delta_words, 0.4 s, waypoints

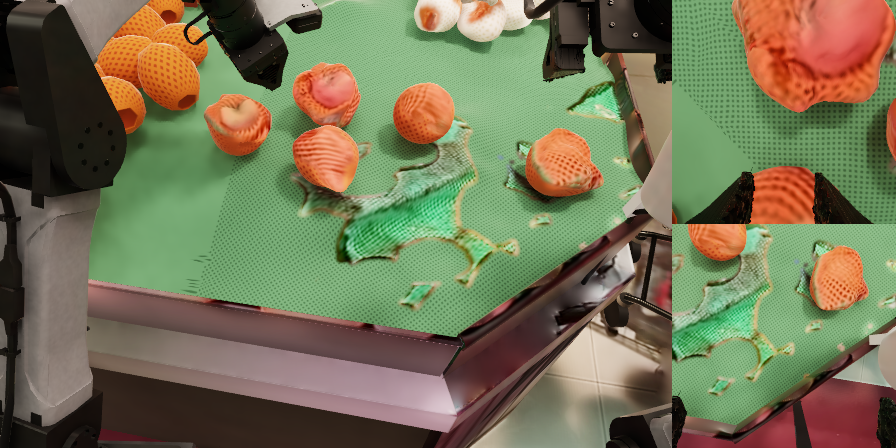R 223 248 354, 0 87 49, 100 2 -5, 94. L -109 402 578, 18 94 30, 52 17 -84, 32. Camera 559, -3 79 61, 100 3 0

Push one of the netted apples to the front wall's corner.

L right 19 down 11 away 1 tipnear 2 cw 5 close 1
